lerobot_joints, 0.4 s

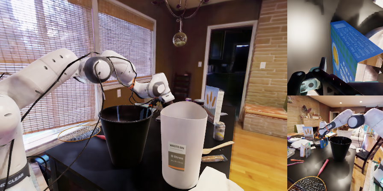R joints 1 56 -7 -65 -8 137 81, 840 -73 133, 28 -18 -94, 94 24 23, 88. Camera 18 -608 517, 69 69 -21, 71 -71 0
{"j1.pos": 1.2, "j2.pos": 55.5, "j3.pos": -6.6, "j4.pos": -64.9, "j5.pos": -7.7, "j6.pos": 136.9, "j7.pos": 81.4, "grip.pos": 100}

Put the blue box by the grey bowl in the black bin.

{"j1.pos": 1.0, "j2.pos": 56.3, "j3.pos": -6.5, "j4.pos": -63.8, "j5.pos": -7.3, "j6.pos": 137.0, "j7.pos": 81.2, "grip.pos": 100}
